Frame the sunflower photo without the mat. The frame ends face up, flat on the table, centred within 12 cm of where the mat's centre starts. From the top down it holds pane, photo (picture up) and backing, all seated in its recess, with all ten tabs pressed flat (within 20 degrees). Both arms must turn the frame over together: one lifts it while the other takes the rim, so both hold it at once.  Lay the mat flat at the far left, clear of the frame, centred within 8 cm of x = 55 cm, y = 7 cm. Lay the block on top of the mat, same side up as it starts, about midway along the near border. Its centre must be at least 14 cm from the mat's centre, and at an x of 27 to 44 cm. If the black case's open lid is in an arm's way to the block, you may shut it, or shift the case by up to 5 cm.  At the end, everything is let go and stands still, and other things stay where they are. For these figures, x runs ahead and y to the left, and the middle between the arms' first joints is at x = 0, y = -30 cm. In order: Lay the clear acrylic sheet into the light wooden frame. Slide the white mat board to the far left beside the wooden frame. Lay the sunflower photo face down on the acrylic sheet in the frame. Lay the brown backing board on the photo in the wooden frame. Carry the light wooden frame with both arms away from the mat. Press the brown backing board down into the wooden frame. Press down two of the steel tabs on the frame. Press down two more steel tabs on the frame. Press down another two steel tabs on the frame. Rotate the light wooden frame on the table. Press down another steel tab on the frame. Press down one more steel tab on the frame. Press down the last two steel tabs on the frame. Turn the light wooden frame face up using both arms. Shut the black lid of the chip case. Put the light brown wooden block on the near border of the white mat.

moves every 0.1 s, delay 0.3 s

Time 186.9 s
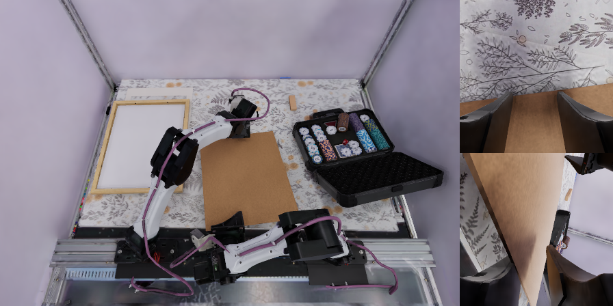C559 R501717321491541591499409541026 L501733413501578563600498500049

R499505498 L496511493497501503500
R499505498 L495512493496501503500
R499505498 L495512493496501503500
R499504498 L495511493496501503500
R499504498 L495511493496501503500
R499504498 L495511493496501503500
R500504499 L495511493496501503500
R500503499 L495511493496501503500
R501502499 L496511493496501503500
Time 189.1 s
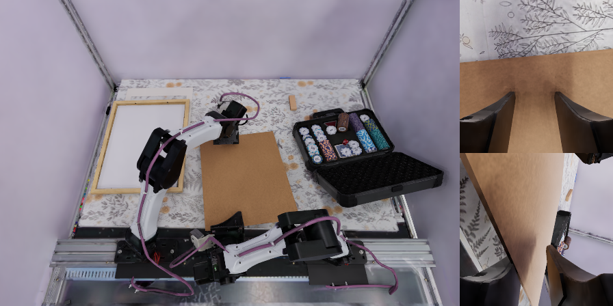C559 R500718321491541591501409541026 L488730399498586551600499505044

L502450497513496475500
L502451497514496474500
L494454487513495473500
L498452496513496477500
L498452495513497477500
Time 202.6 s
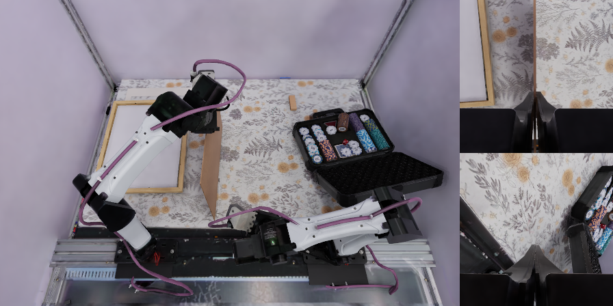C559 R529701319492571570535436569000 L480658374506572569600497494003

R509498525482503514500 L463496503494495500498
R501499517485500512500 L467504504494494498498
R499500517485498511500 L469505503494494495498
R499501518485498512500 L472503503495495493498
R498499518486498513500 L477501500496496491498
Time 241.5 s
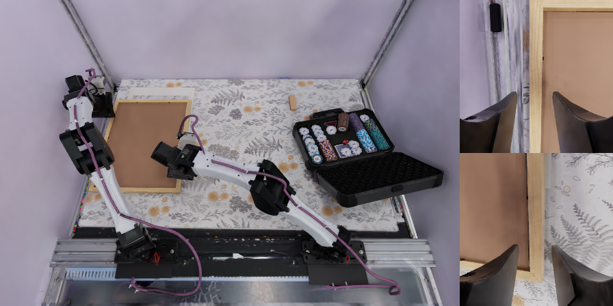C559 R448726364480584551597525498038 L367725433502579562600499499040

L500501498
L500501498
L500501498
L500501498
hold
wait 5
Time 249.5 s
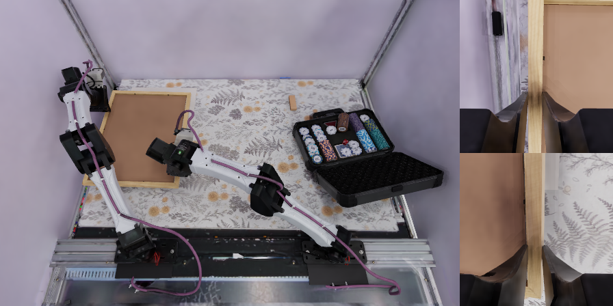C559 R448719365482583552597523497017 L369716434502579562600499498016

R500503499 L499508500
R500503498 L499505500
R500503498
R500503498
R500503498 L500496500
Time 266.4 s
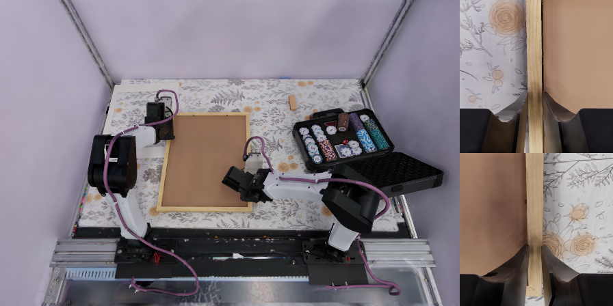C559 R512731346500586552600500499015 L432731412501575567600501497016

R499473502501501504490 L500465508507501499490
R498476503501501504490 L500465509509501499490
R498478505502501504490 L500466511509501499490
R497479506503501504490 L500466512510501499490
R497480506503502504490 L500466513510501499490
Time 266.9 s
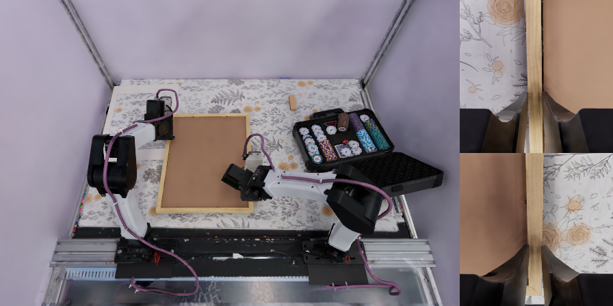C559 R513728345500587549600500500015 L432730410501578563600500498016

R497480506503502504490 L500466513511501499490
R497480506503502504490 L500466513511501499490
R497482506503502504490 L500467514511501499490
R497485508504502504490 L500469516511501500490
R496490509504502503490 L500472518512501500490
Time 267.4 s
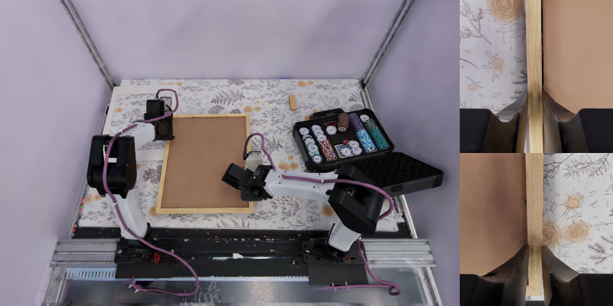C559 R513726344500588548600500500015 L432730409501579561600500498016

R495494508504502503490 L500478517510501500490
R495497507503502502490 L500485516508501500490
R496499506503502502490 L500489514507501500490
R496500505503501502490 L500491513506501500490
R496500504 L500493510505500500490
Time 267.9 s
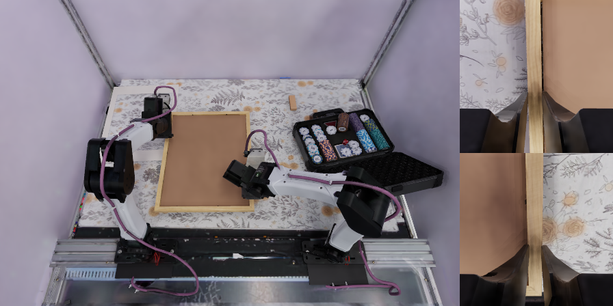C559 R513723345499587549600501500015 L432724410502576565600499498016

R497501502 L499496507503500501490
R497501501 L499498504
R498502499 L498500501
R499502498 L498502500
R499503498 L498503498
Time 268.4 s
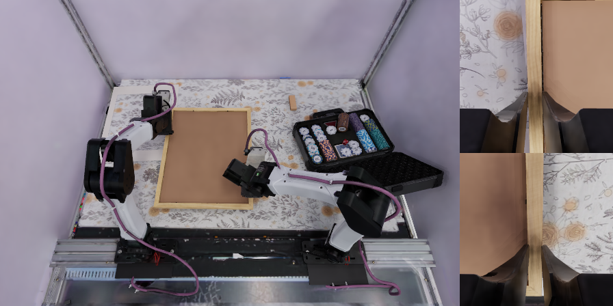C559 R512722346498586551600503498015 L433722413504572569600499496016

R500503498 L498503498
R500503498 L498503498
R500503498 L498503498
R501503498 L499503498
R501502498 L499503498
R501502498 L500503498
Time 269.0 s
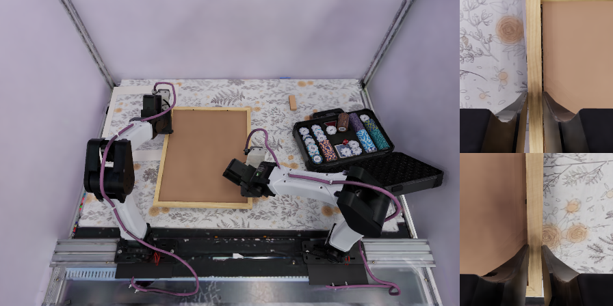C559 R512722347498586552600504498015 L432721413503572569600500496016

R501501498 L500503498
R501501498 L500503498
R506501494 L505503493
R511501489 L509502488
R522501479 L520503478
R533501470 L530504467
R530500472498500497490 L526503470
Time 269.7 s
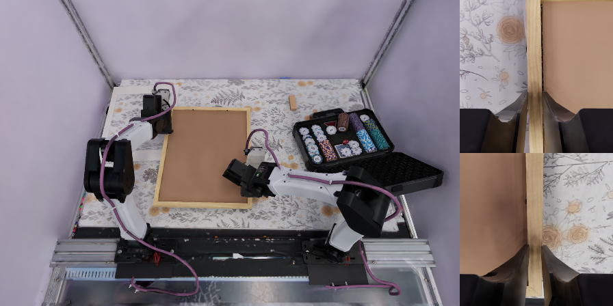C559 R512723347497585552600505498015 L432721413503572569600500496016

R531501471498500497490 L527502469500499499490
R532502471498500497490 L528503470
R528503474498500496490 L524505473
R532503472498500496490 L528505470
R533502471499500496490 L528504470501498499490
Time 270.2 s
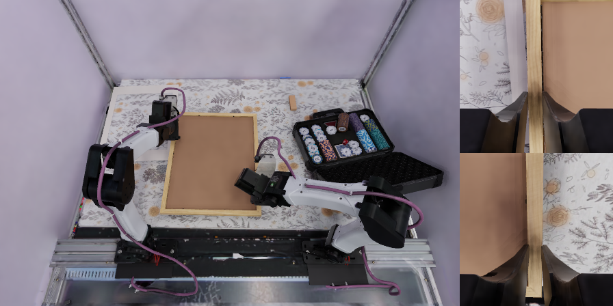C559 R521723338495585552600506499015 L441722404501573568600501497016

R529504475499500496490 L524504473
R530507475499500496490 L525508474
R527511478499500496490 L522513476
R523519481499500496490 L517520477
R520521484499500496490 L514523481
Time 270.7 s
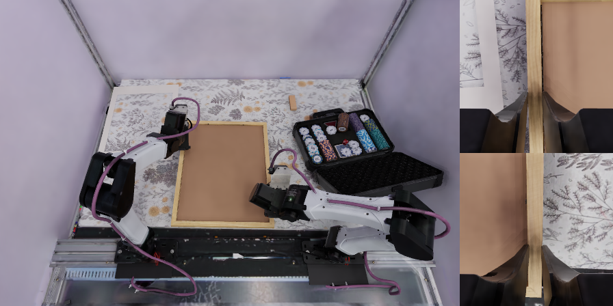C559 R530723329495585552600507499015 L450722395502573569600501497016

R513519491499500495490 L508520489
R509517495500500495490 L505518494
R508516495499500496490 L504519495
R507517495498500496490 L504521495
R507515494497501495490 L504520494
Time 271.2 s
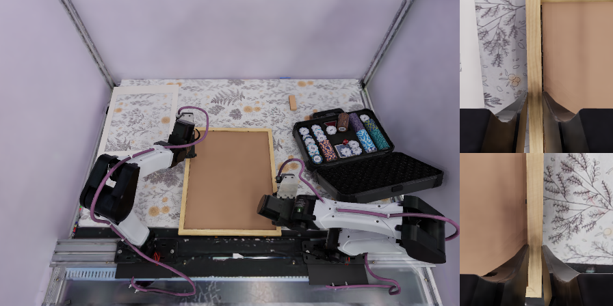C559 R535728325494585553600507500015 L454727390501572569600501498016

R507512494496500495490 L503520493
R507509493496500495490 L502518492
R507508492496500496490 L502517491497499500490
R507508493496500496522 L502517491497499500521
R507508493496500496522 L502518491497500500521
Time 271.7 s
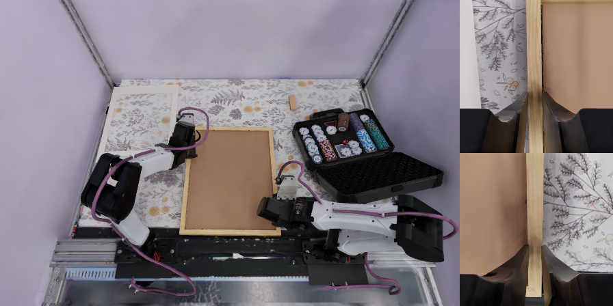C559 R535730326494584554600507500015 L455728391501570571600501498016

R507507493496500496520 L502516492497499500519
R509507492496500495500 L499517490495499501500
R509506492496500496500 L496515489494499501500
R508505493497500496500 L495510491495499501500
R507504495498500497500 L496505494497499501500
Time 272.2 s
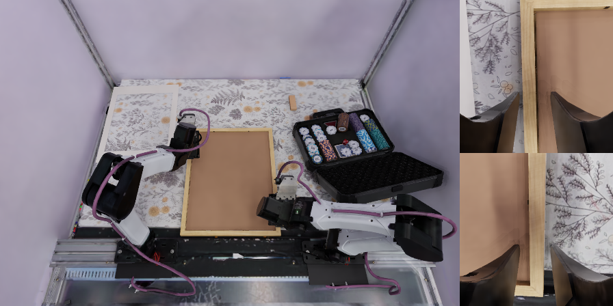C559 R535731326495584554600507500036 L456729391503569572600499497035

R507504496498500497500 L496503495
R506503496498499497500 L496503495
R506495497498499497500 L497495495
R506488497498499497500 L497488495
R506482497498499497500 L497481496
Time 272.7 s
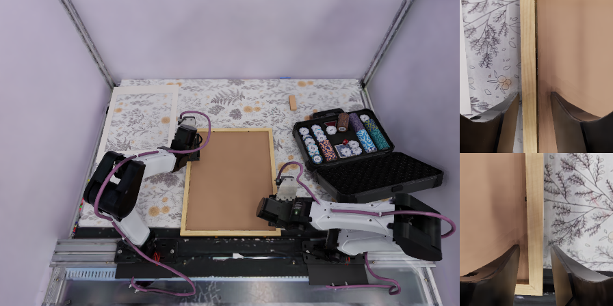C559 R535731325495585553600506499036 L456731390502570571600499498035

R503477499 L497475497
R496472502 L499469502
R494470504502499502500 L502463506
R493475505503499503500 L503465510505500499500
R491481506503499504500 L503471510505500498500
R491486507504500504500 L503477509505500498500
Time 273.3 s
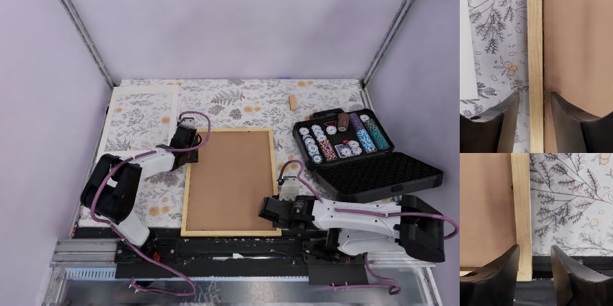C559 R539728322501587549600500499036 L454729387500575566600502498035

R489487507504500505500 L503480509505500498500
R487487508504500506500 L504479510505500498500
R486487508504500506500 L504479511506500498500
R487488508504500506500 L504480511506500498500
R491491507504500504500 L502485508505500498500
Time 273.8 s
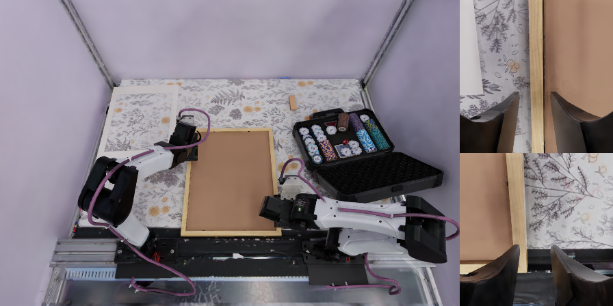C559 R540726322502588548600498499036 L454727386500576565600502498035

R495495505503500503500 L501492505
R498498504 L500499502
R499499504 L500501502
R500499503 L500501502
R501500502 L500501502
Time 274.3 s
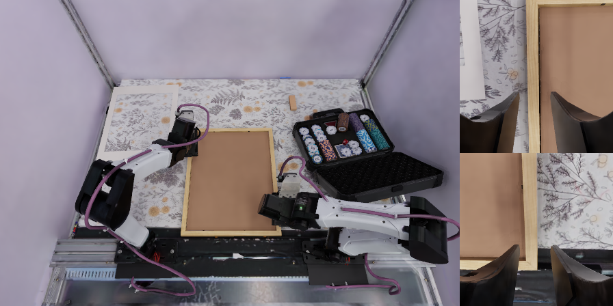C559 R537723323497587550600503499036 L455721389501572569600500498035

L500501502
hold
hold
hold
hold
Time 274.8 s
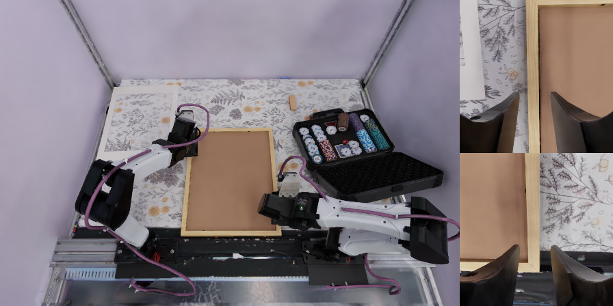C559 R536723324497586551600504499036 L456721389501572569600500498035

hold
L500502499
L500502499
L500502499
L499502499
L499502499
L499502499
L499504484494501497465
L499505469489502494465
L499506459486503493477
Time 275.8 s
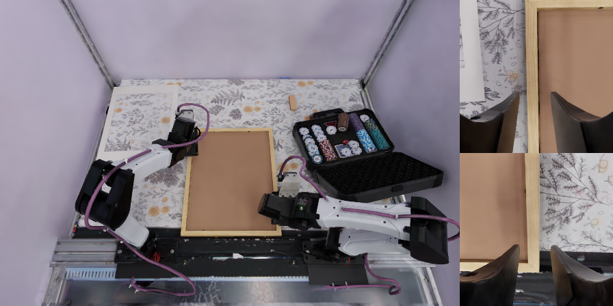C559 R536723324497586551600504499036 L456721389502572570600500498035

R501501506496499503464 L497505448483503490500
R500502512492498507464 L496507440481502489500
R499502514490498509477 L496511440480502489500
R497504512488495512500 L497514437478502489500
R493506509487491513500 L498515435477503488500
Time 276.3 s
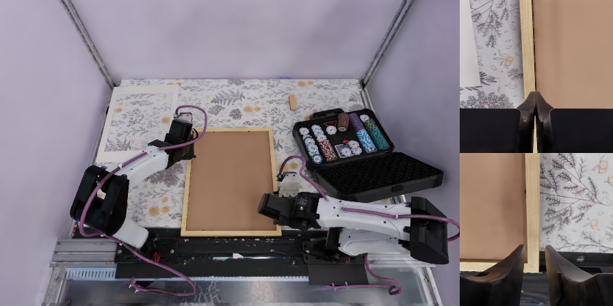C559 R537722326497586551600505498000 L456720381509577563600492496000

R491506507487490513500 L498514437478503489500
R490505508487490515500 L498513435477503488500
R487504508486489516500 L499511434477503488500
R488505507486490515500 L500511437478503488500
R487504507487490515500 L500512439477503489500
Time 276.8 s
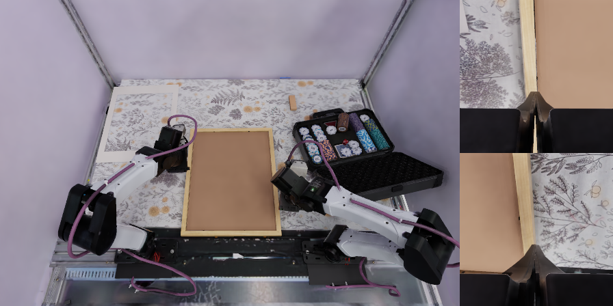C559 R539722334487590541599516495000 L454722365519586548598481496000

R484500506489490516500 L501511444478503489500
R483497507491491517500 L501511449479503490500
R483495508493492516500 L501511453481503491500
R483495507496493514500 L502510458485503493500
R483496506498494511500 L502510464489503494500
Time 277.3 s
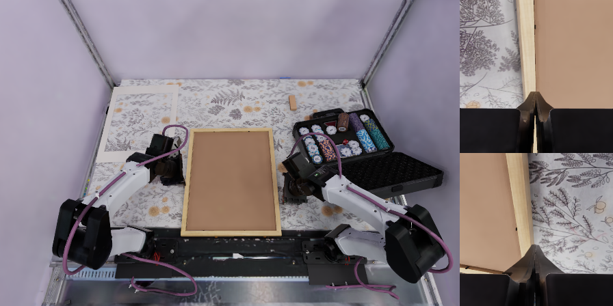C559 R541726337476594525596526495000 L454723351529590532595469499000

R484496506500495509500 L501510467492503496500
R486497507500496508500 L501509471493502497500
R488499506500497507500 L501510476494502497500
R489501505500497506500 L501511480494502497500
R489503503500497506500 L501513482494501498500
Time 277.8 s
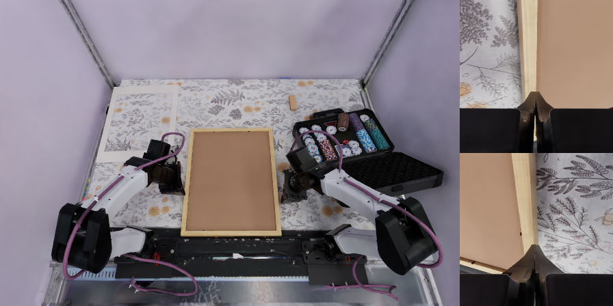C559 R539727338469593521595532498000 L453725344533591525594465501000

R489502502500498506500 L502511484495502497500
R490501500499498506500 L503508486496502497500
R491501498499498505500 L502507487496501497500
R492501497498498505500 L502506486495502498500
R493502496498498505500 L502506486495502498500
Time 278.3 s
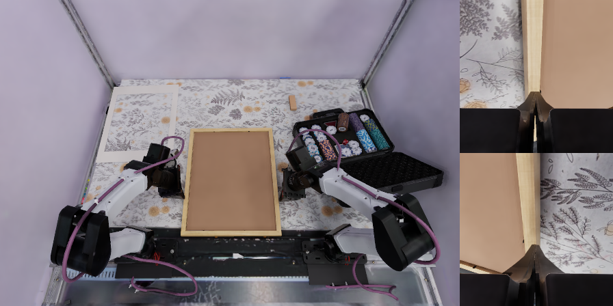C559 R538728341468592523594533499000 L453727342534591524594465502000

R493502496497498505500 L502506486495502498500
R494502496497498504500 L502506487495501498500
R496501497498498503500 L501504490496501498500
R498500498 L501501494
L500500496
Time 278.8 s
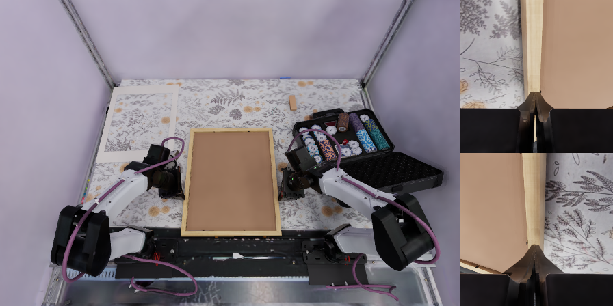C559 R537728340465591521593536499000 L454729341535591522593464502000

L499500497
L498500498
L498500498
hold
hold
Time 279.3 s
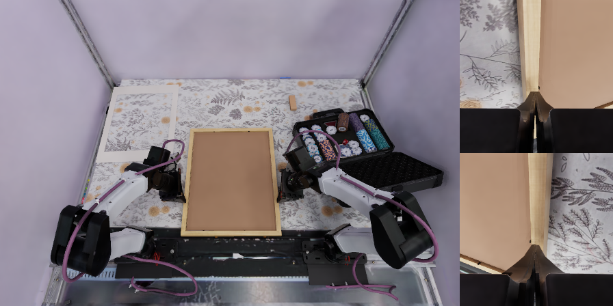C559 R536728340463591520593537500000 L454729339537591519593462502000

hold
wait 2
R501500500500501500514 L500500501501500501514
R501501499500500500512 L499501501501501501512
R502502498500500499511 L499502501501501501511
R502503498 L498502501
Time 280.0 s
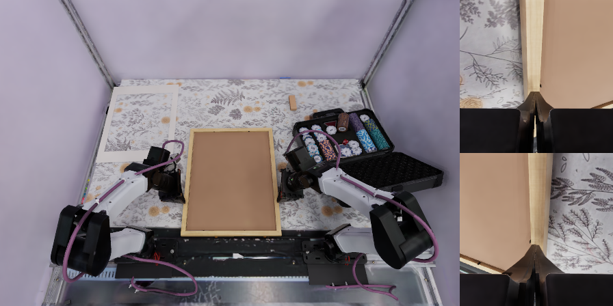C559 R536728340463591520593538500001 L454729339536591519593463502001

R502503498 L498503501501502500500
R503503498 L497503502
R502505499 L498505502
R501506500 L500506502
R500507501 L502507502
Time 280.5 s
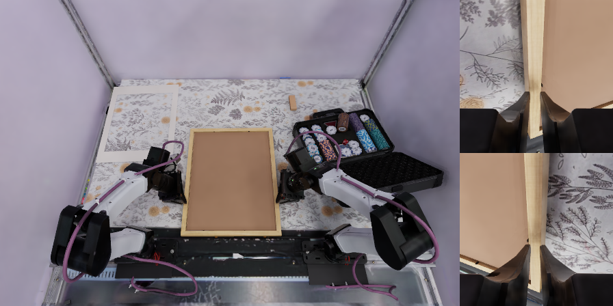C559 R537729339464591519593537500012 L453730338536591518593463501012

R500507501 L503507504
R499507502 L503507505
R499507502 L503507505
R499508502 L503507505
R500509501 L503507505
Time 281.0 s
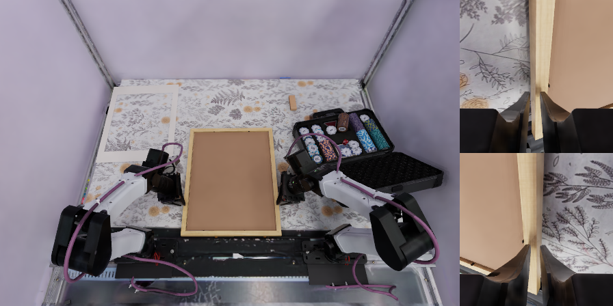C559 R537731338463591520593537500012 L452731338536592518593464501012

R500508500 L503506505
R500507500 L502506504
R501507499 L501506504
R501507499 L501506504
R501507499 L501506504
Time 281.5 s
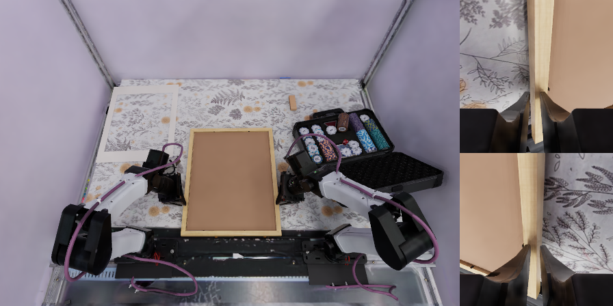C559 R537731339462590521592538501012 L453732338537591519593462500012

R501507499 L500506503
R502506499 L499506503
R503506499 L498506502
R503506499 L497506502
R504506499 L497506502500500503500
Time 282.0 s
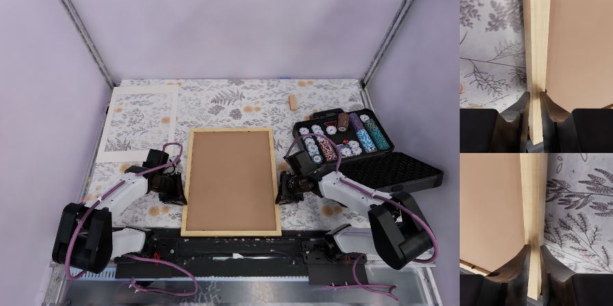C559 R536731339461590521592539501012 L454732338539590518592461500012

R495501500 L505502502500500503500
R486495501 L513497503
R478491503 L519494504
R471487505 L524492504
R473489504 L523493504
R473490504500501507500 L523494504500498495500
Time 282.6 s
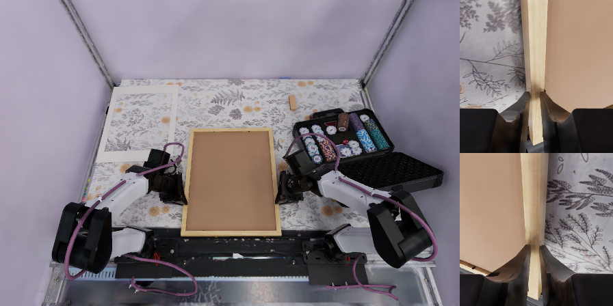C559 R536731339466592520594535501012 L454732338535592518594465498013

R473492504501501510505 L523496503500498492505
R473494503501501511505 L523497503500498491505
R476496503501500511506 L521499502500499491505
R478499502501500511500 L519501502500499491500
R481501501500499509500 L516503502499500492500
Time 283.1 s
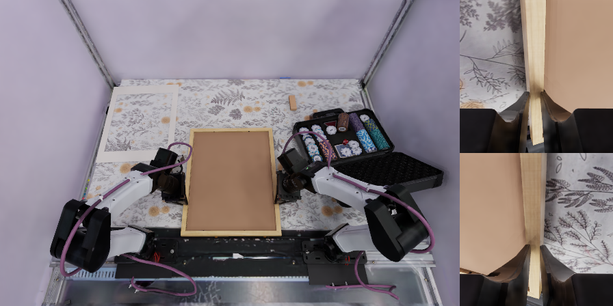C559 R536731339473594520596528499015 L454732338529594519596471499016

R483502500499499508500 L515504502498500494500
R485504501496498502500 L514506503496501499500
R486506501493497497500 L513506504494502504500
R489507502491496492500 L511507505492502509500
R493509502490496488500 L507508505491502514500
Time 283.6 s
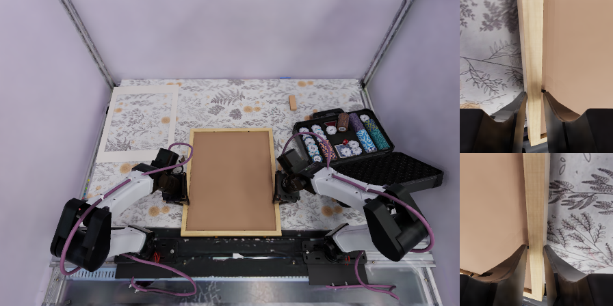C559 R535732339472594520596529499020 L455732338529594518596470499020

R495510501493496486500 L505509505493501515500
R498511501494497485500 L503510506495500516500
R499512500496498487508 L502511505497499514500
R500511500497499489500 L501512505498499512508
R500511500499500492500 L501511505500498508500
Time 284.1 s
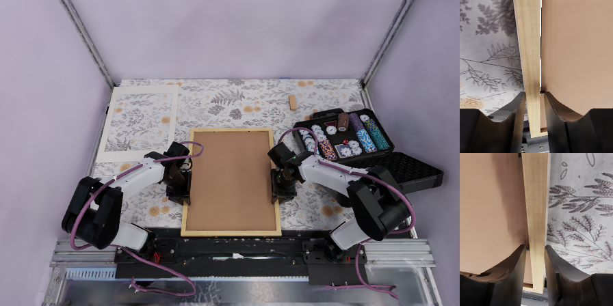C559 R535733339485599506599515500022 L455733338514599504599486498022

R500511500500500494500 L501511504501498505500
R500501499502500496500 L500501503503498503500
R501492498503500498500 L499492502504498501500
R502488498507501505500 L498487503508497494500
R503483498510502512500 L497483502511497487500
